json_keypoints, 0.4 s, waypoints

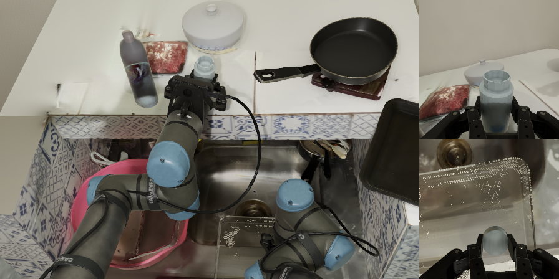R 516 -48 44, 0 0 -100, -15 -99 0, 43. L 768 153 454, 98 -12 -18, -15 -97 -16, 48. Camera 19 8 1169, 61 13 -78, 9 -99 -9
{"right": {"points": [515.6, -48.2, 163.7, 520.2, -16.8, 43.7, 510.9, -79.1, 43.6]}, "left": {"points": [650.5, 167.4, 475.6, 762.4, 119.3, 448.5, 772.9, 185.9, 459.6]}}

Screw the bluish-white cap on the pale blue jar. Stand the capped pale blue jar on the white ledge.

{"right": {"points": [521.2, -43.9, 182.7, 522.4, -32.2, 62.8, 519.0, -54.8, 62.7]}, "left": {"points": [639.4, 188.2, 459.6, 752.9, 146.6, 459.7, 758.8, 172.9, 470.4]}}
